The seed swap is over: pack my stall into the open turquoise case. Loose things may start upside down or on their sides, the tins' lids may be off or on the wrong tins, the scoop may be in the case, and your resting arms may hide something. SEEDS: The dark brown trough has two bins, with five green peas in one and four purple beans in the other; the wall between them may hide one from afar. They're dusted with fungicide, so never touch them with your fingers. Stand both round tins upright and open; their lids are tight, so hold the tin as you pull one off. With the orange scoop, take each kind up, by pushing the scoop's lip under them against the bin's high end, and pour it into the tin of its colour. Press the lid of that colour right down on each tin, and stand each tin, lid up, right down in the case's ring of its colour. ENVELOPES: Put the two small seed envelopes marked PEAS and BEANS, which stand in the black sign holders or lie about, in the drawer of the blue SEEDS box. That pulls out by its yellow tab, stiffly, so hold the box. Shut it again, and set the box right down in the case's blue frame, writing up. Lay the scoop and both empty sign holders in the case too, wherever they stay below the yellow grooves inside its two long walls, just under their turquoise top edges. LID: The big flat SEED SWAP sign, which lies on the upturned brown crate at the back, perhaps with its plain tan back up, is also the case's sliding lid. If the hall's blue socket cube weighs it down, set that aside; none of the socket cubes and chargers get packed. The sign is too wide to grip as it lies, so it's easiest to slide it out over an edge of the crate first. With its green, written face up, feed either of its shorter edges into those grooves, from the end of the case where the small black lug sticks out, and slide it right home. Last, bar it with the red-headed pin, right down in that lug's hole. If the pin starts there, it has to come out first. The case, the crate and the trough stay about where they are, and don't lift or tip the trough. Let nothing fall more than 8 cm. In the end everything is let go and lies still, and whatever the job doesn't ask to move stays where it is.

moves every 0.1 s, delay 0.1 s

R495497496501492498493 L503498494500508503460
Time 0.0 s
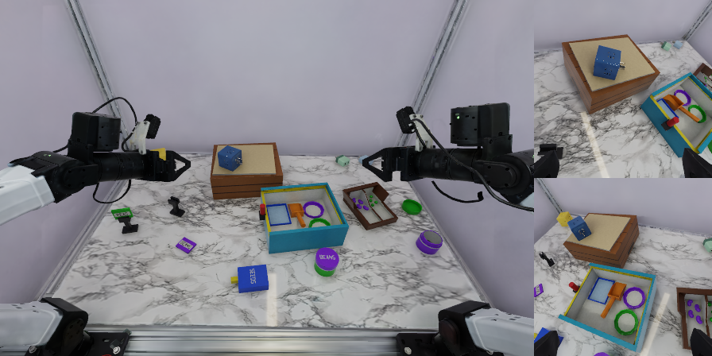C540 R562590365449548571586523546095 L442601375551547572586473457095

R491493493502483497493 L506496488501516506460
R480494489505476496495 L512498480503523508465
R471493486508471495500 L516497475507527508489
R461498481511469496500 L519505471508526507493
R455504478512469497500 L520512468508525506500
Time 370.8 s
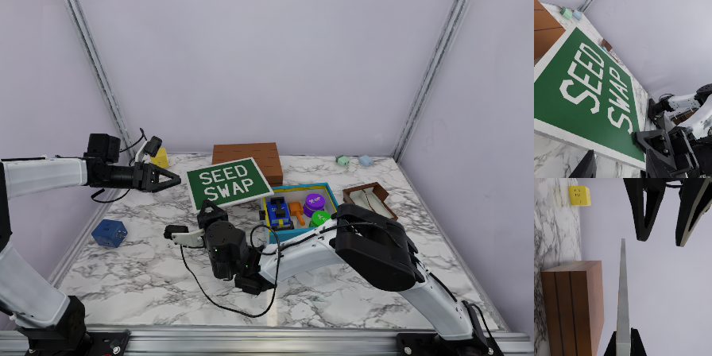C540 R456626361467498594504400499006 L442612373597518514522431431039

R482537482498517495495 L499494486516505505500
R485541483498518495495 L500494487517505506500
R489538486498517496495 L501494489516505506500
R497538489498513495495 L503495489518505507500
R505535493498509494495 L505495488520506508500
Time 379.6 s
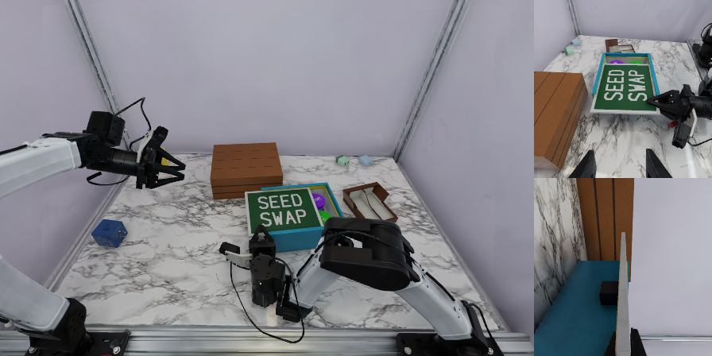C540 R495648362494500600501400500006 L447605371593534517518500402039

R491502498500492499495
R491502498500492499495
R491502499500492499495
R491501499501493499495
R492501499501494499495
R493501499501495499495
R493501499500495499495
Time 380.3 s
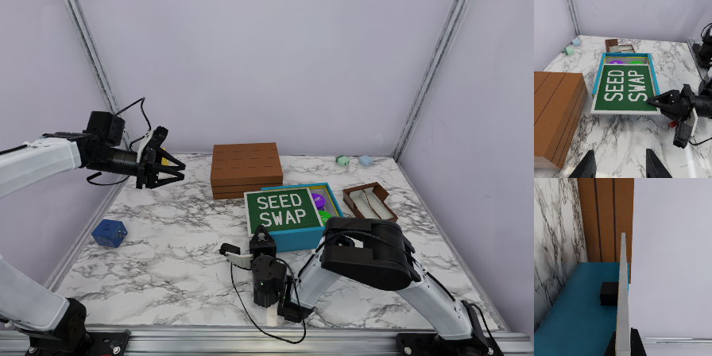C540 R495648362492500600501400500006 L447605371593534517518500402039

R493501500500496499495
R493501500500496499495
R493501500500496499496
R493501500500496499495
R493501500500497499495
R494501500500497499495
R494501500500497499495
R494501500500497499496
R494501500500497499496
R494501500
R495501499
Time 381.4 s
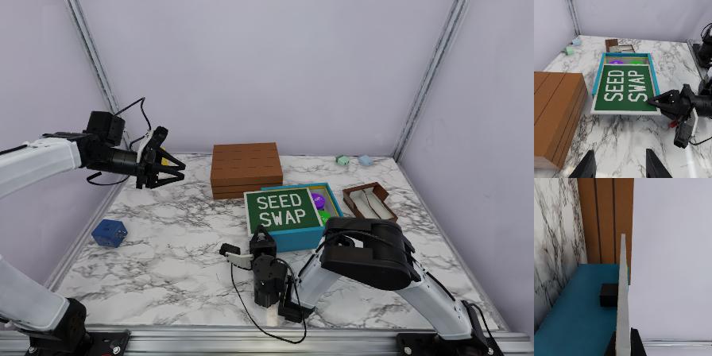C540 R495648362491500600501400500006 L447605371593534517518501402039

R495501499
R495501499
R495501499
R496501499
R496501499
R496501499
R496501499
R496501499
R496501499
R496501499500498500525 L510511503503499502461
R496501499500498500525 L521521507505499504461
R499501499500500500521 L526527509506498505478
R509501498500507500500 L528528508506498505500
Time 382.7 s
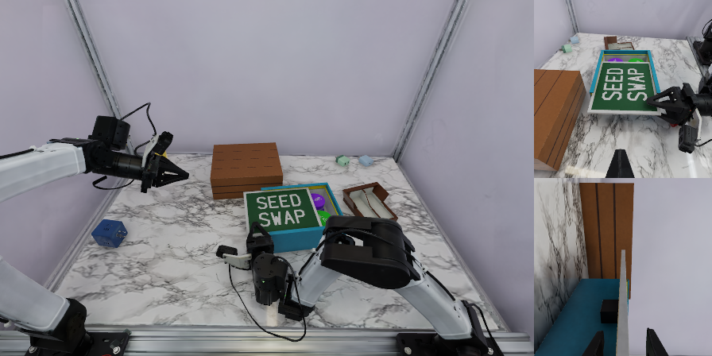C540 R491648363480500598500400500029 L452610370592536515516501401000

R513501498500510500500 L526530510505497505500
R514500499500511500500 L526534508503497505500
R514499499500510500500 L527537507502497505500
R514498499500510501500 L527537508502497505500
R513499499500509501500 L527536508503497504500
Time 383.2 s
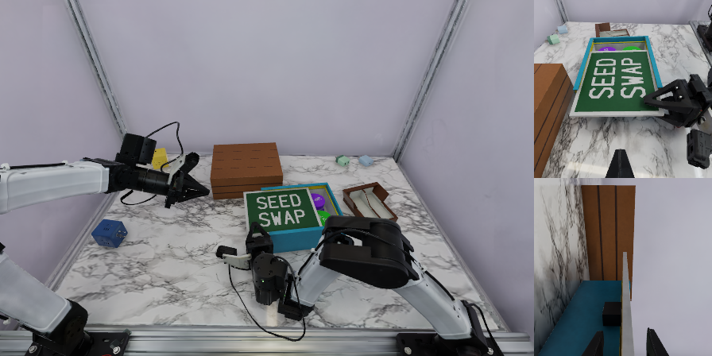C540 R492648363484500599500400500029 L464625369590541514514503401000

R511500491500507500500 L528536510503497504500
R509501484500506500500 L527537510502497504500
R509502477499504500500 L527536511502497504500
R509503482499504499500 L519524511503497502500
R511504480497504500500 L519524510502497502500
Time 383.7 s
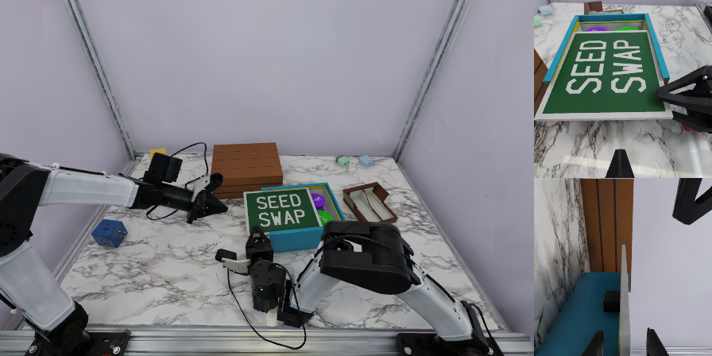C540 R491648357485500599501400500029 L474638368588546512513502401000

R512504479496504500500 L521526509502497502500
R513504477495504500500 L524529508501498503500
R511495472492503505500 L529525506499498503500
R511485472490503512500 L532515509499497502500
R514477471489504518500 L537502514501497501500
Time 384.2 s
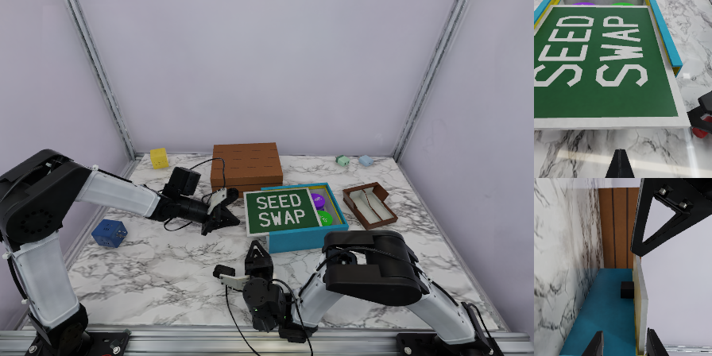C540 R491649346484507598509401508029 L483651367586551509512497401000

R519477471489504521500 L543494518503497499500
R525484471489505522500 L540490518504497499500
R528487472489505522500 L535489516504497499500
R531488474489505523500 L520486515504497499500
R532485475489505524500 L509483516504497499500
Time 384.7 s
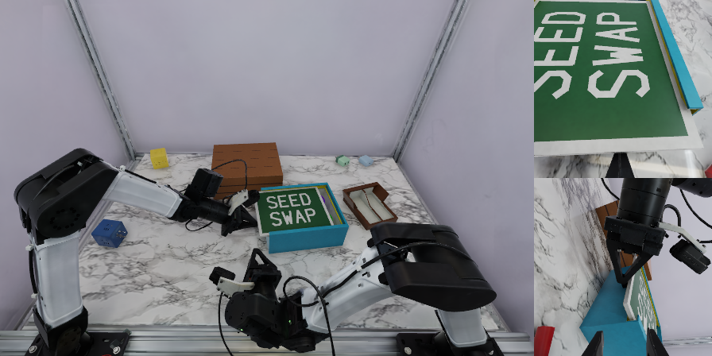C540 R493643334480517596538411524029 L495650368586550509512497401000

R533484477489504526500 L502486514504497499500
R534486477489504526500 L502489511503498499500
R536490479489503525500 L502489510503498499500
R538494480489502524500 L502489510503498499500
R541496482489501523500 L502489510503498499500
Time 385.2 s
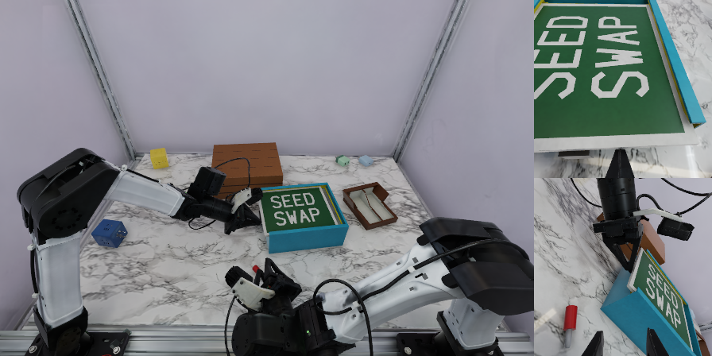C540 R500638325474523594564431534029 L495649369586550509512498401000

R542495484489501524500 L502489510503498499500
R541494486488501525500 L502490510503498499500
R541494488488501525500 L501492508503498500500
R542496492488501524500 L499495505
R544497495489501524500 L498498503
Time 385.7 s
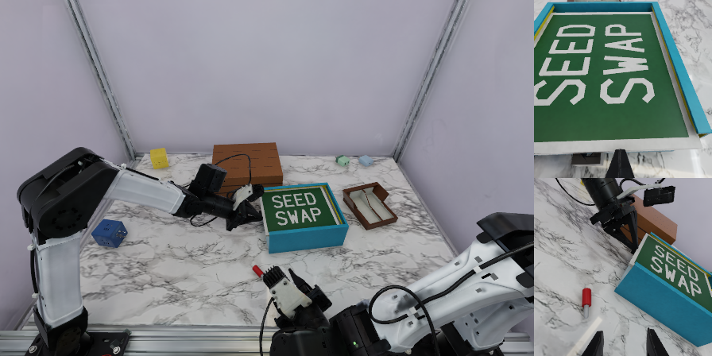C540 R511635318464528589581462545029 L496647371586550511513500401000

R542498500490501522500 L498499501
R538498503491501520500 L499498501
R529498504493501516500 L499497500
R524499505494500513500 L499497500
R520501506496500509500 L500497501
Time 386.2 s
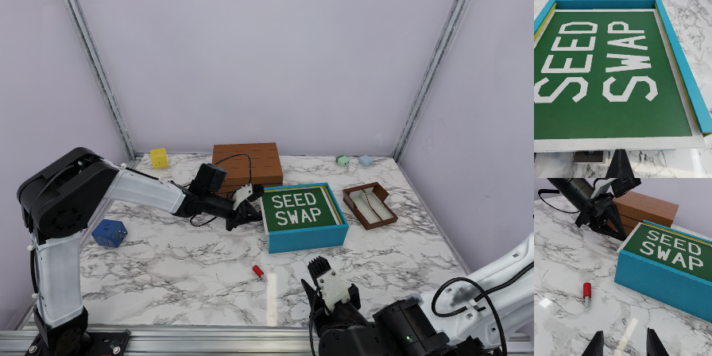C540 R523633318456529585587490549029 L496647371586550512514500401000

R519502507497501506500 L500497500
R518502508498501505500
R517502509499502504500
R519504510499502503500
R518503509500502503500
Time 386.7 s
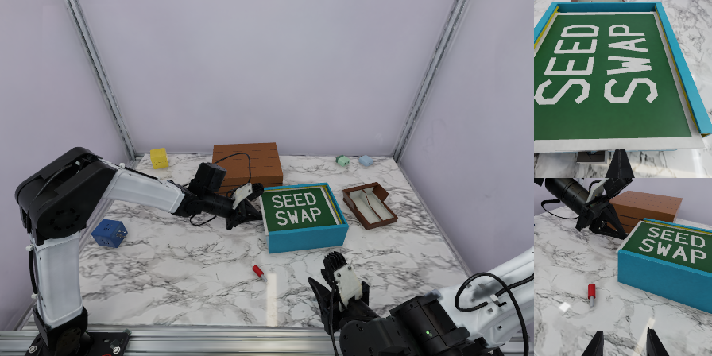C540 R526633318452528583586499551029 L496647371586550512514500401000

R517503509
R514504508
R512505507501503498500
R511506507501503497500
R511506507502503496500
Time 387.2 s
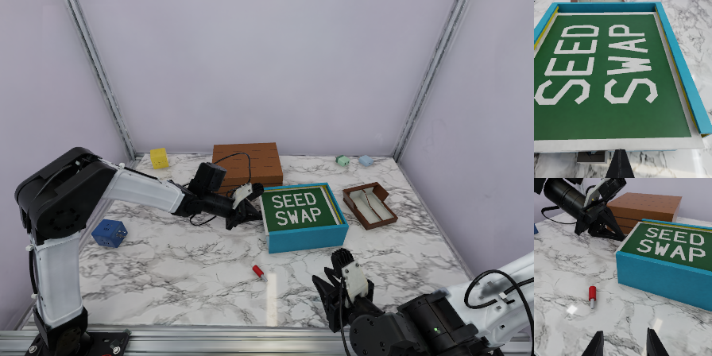C540 R527632318450528582586504551029 L496647371586550512514500401000

R511506507502503496500
R511506506502502496500
R509505505502502496500
R506502503502501498500
R503500502
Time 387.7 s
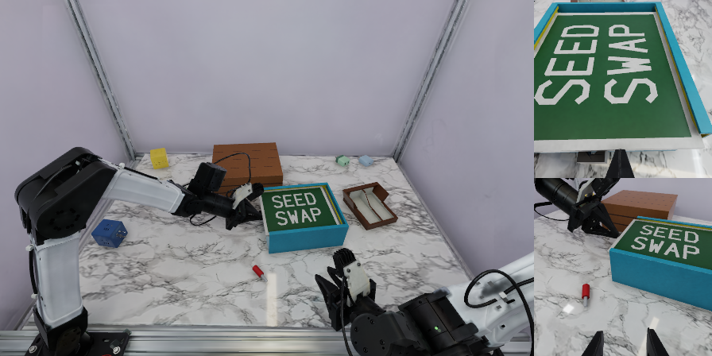C540 R529634320452529583587502549029 L496647371586550512514500401000

R502499501
R501498501
R500497501
R500498501
R500498500
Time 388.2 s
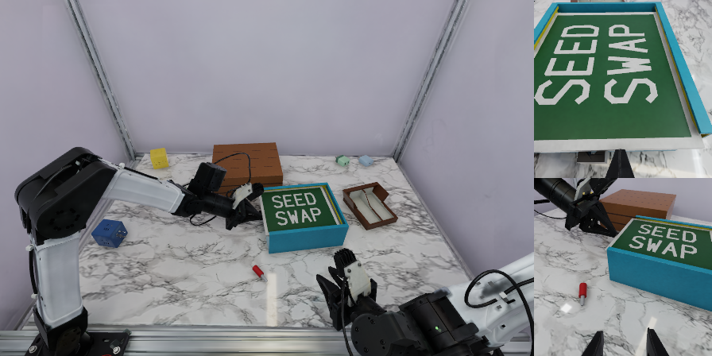C540 R530634320453528584587500549029 L496647371586550512514500401000

R499498500
hold
hold
hold
hold
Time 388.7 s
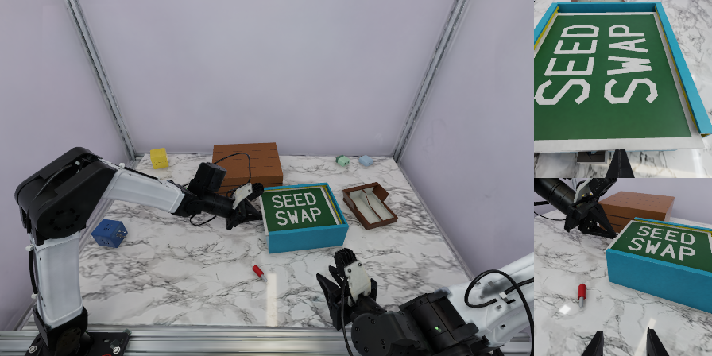C540 R530633320453527584587501549029 L496647371586550512514500401000

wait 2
L504501495500502500500
L509501489500503500500
L512501485500504500500
L514501483499505500500
L514501482500505500500
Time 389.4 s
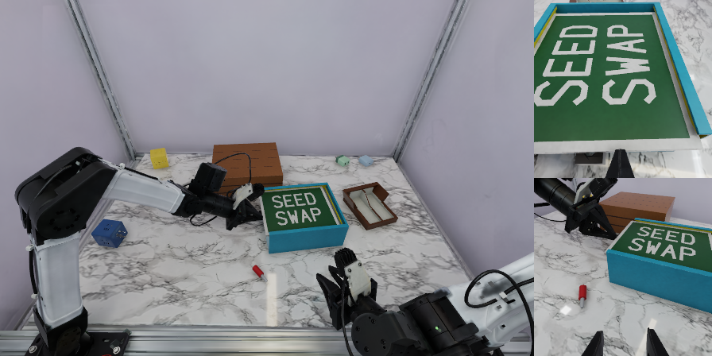C540 R530633320453527584587501549029 L497647370586550511512500401000

L512501484499505500500
L511501486499504500500
L510501487500504500500
L510501486500504500500
L510501486499504500500
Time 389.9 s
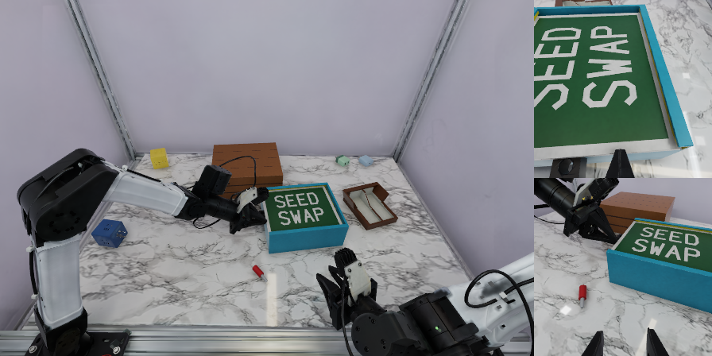C540 R530633320453527584587501549029 L500647366586550508509501400000

L509501487499504500500
L507501490499503500500
L506501492
L505501493
L505501493
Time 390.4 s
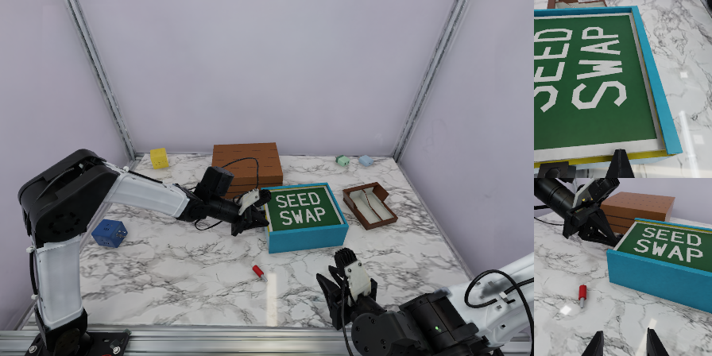C540 R530633320453527584587501549029 L501647365586550507507501400000

L505501493
L505501493
L505501494
L504501495
L504501495
L504501495
L504501495
L503501495
L503501496
L503501496
L503501496
L503501496
L503501496
L503501496
L503501496
L503501496
L494501495
L485501494498501501500
L479490493497500502500
L473479493496499502500
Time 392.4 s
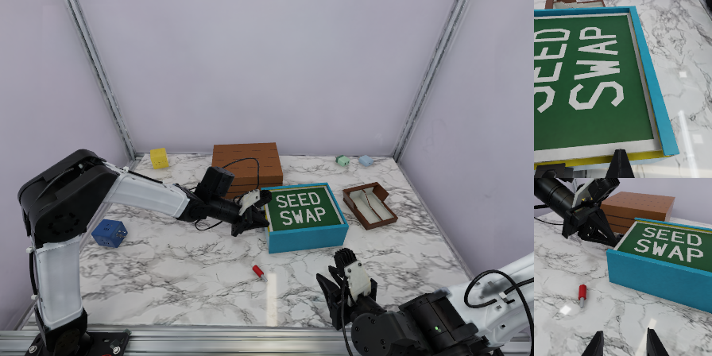C540 R530633320453527584587501549029 L501646362586550504506499400000

L470478496493491503500
L471484497489483505500
L469498495484477508500
L468510497480473511500
L468514496479471511540
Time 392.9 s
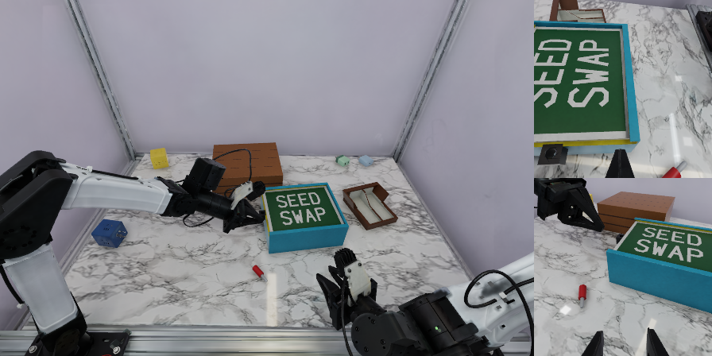C540 R530633320453527584587501549029 L495636357584554509518488402004

L468514498480470511540
L468514498480469511530
L469514499481468511500
L470515499481468512500
L469517499481468512500
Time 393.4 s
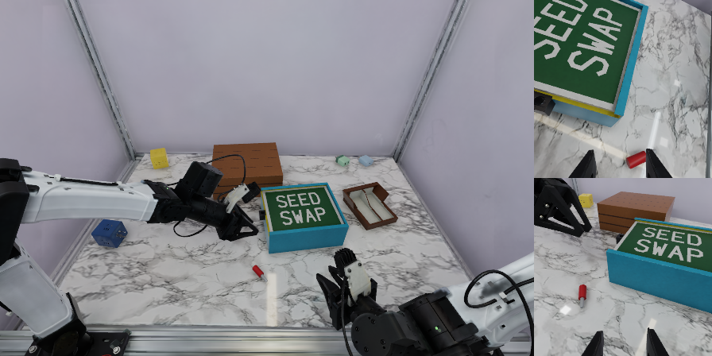C540 R530633320453527584587501549029 L490636351575564518544472415039

L469518499481468512500
L470517499481467512500
L472515499482467511500
L474513500483467511500
L477510502484468510500
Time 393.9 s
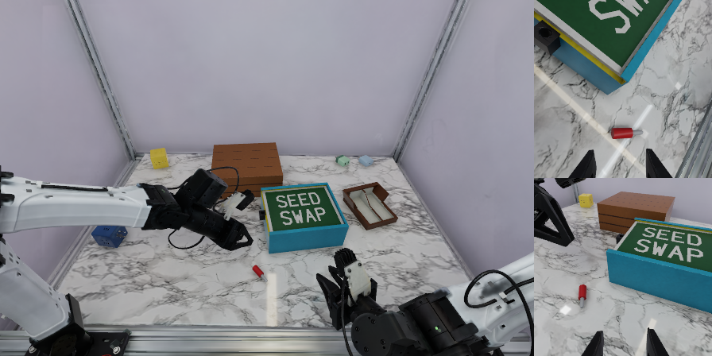C540 R530633320453527584587501549029 L486641345561576520567463435039

L480506504485468509500
L482507504486468509500
L482510503485468510500
L482514503484468511500
L482518504484468512500
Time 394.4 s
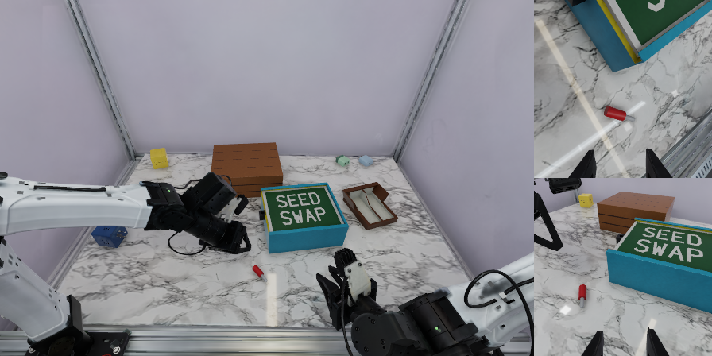C540 R530633320453527584587501549029 L485641340549585520585459467039

L483521504483468513500
L483521504484469513500
L485520504484469513500
L486520505484469513500
L487519505484469513500
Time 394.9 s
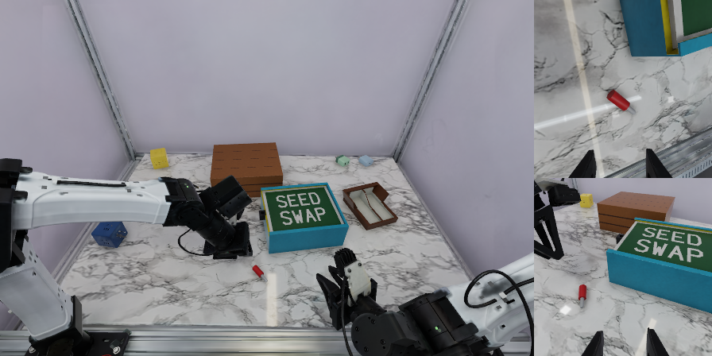C540 R530633320453527584587501549029 L486644337537592514593463496039

L488520505484470513500
L488520506484470514500
L488520507483470514500
L489519508483470514500
L489519507482470514500
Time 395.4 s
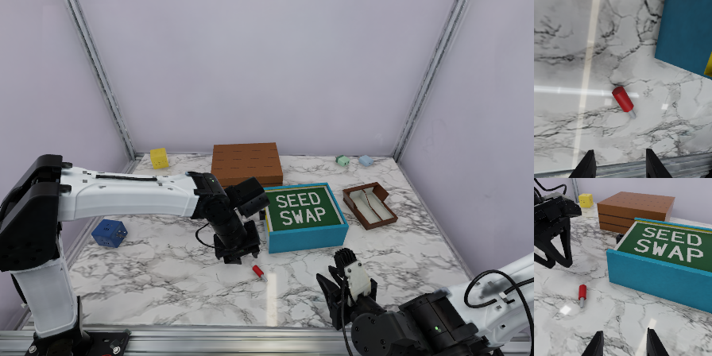C540 R530633320453527584587501549029 L489648337524597504592476531039

L491518508482471514500
L492518509482472513500
L488516509486478512500
L485514510489481510500
L483512513492484509500
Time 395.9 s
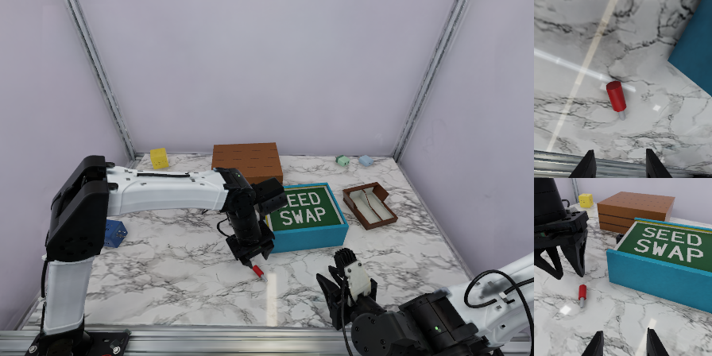C540 R530633320453527584587501549029 L494651336518598494585487551039

L486511516493485508500
L488512518494486508500
L487514518494487508500
L486514517494487508500
L484512516494489508500
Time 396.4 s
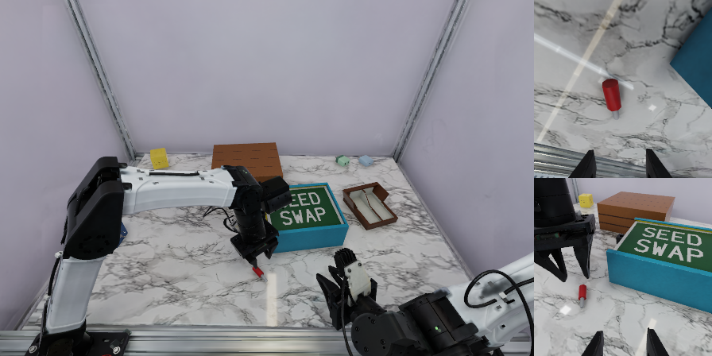C540 R530633320453527584587501549029 L497652338518598490581491559039

L482511515496490508500
L481510514497492507500
L479510513497493507500
L480510514497493507500
L480511514498493507500
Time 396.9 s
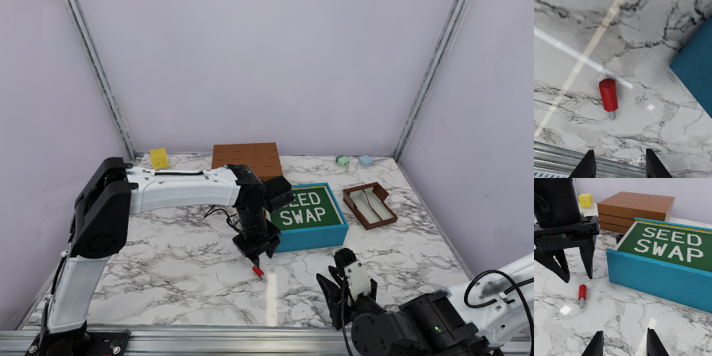C540 R530633320453527584587501549029 L497652338517598489579493561039

L482510513498494507500
L488507508499496505500
L493504502500499503500
L498501500
hold
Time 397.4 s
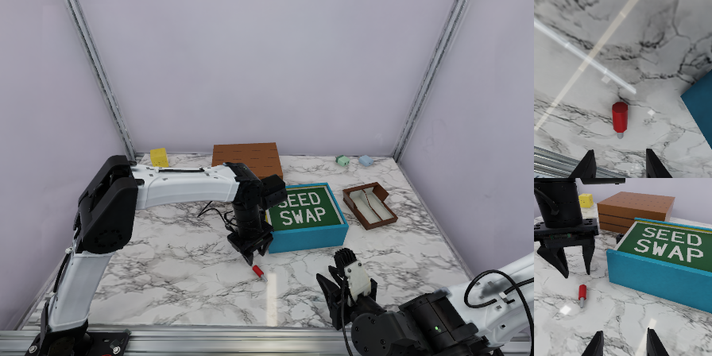C540 R530633320453527584587501549029 L492654341513598486575499566039

hold
hold
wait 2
L503509497
L505517497501502499500
L507523496
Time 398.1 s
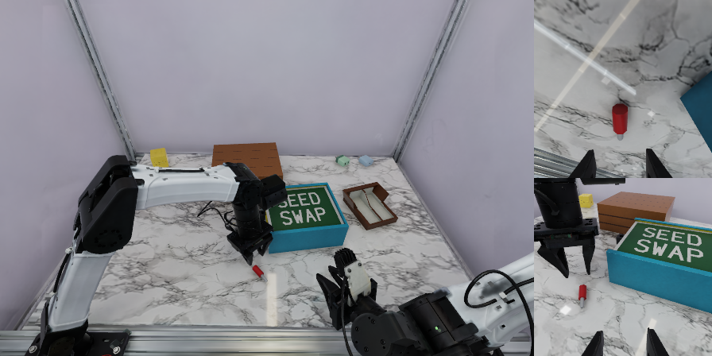C540 R530633320453527584587501549029 L492655341512598487575500566039

L508524497501502498500
L508523497
L506521496
L505518496500501499500
L505517497
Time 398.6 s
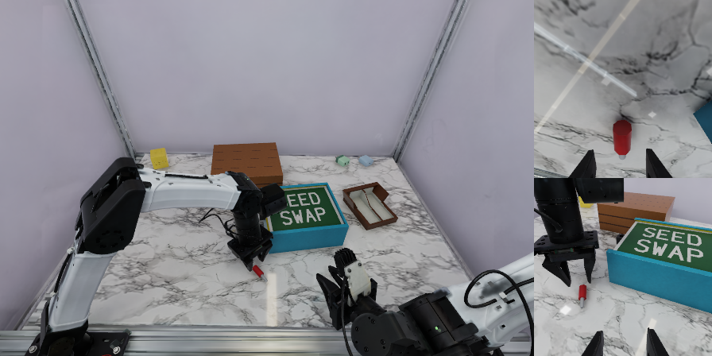C540 R530633320453527584587501549029 L492662341512598488576499565039

L505517496
L504517495500501501500
L503516495
L503513496
L503510497
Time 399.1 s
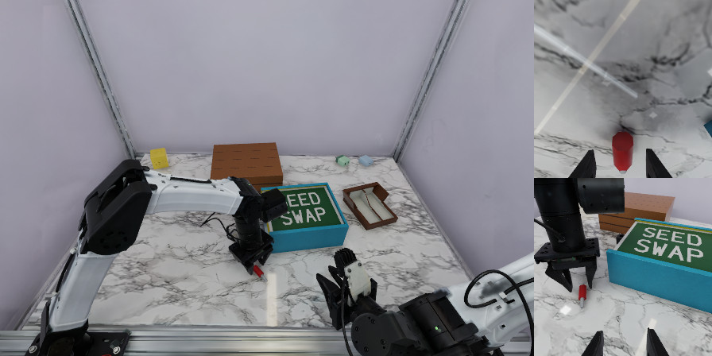C540 R530633320453527584587501549029 L493665340512599488576499565039

L502508497
L502508497
L502508497
L501508497
L501507497
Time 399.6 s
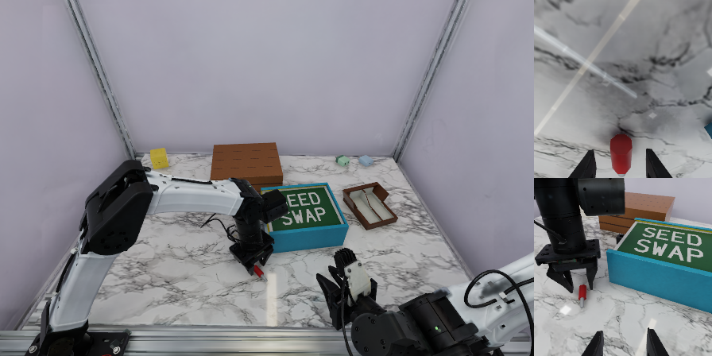C540 R530633320453527584587501549029 L493665340512599488576499565039

L501505498
hold
hold
hold
hold
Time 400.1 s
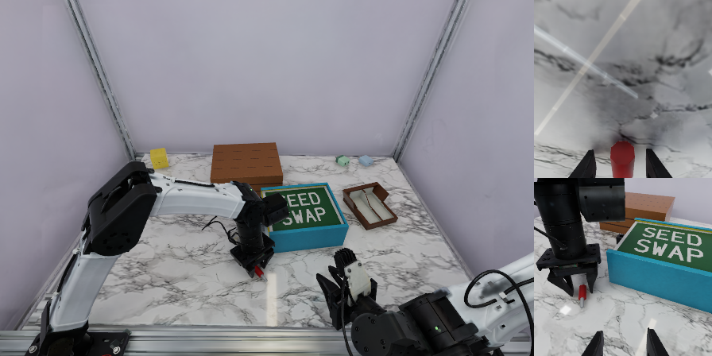C540 R530633320453527584587501549029 L493667340512599488577499564039

hold
L499499500499500500469
L499499500499500500469
L500499500499500500480
L499499500500500500494
L500499500500500500494
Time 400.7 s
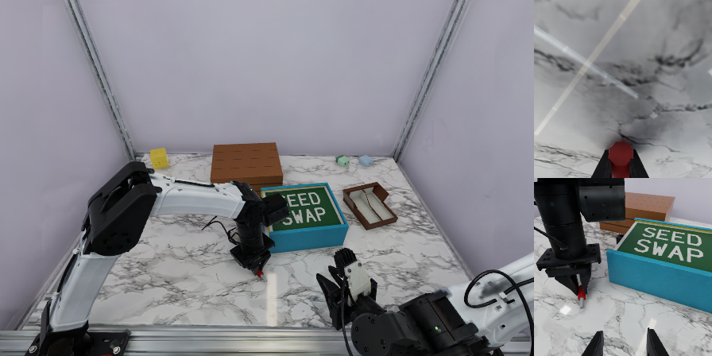C540 R530633320453527584587501549029 L493667340512599488576499564015

L500499501500500500494
L497495500499500501490
L495490498499500502490
L496480499
L498470501501501500490
L503461505508506496490
L506456507514511493490
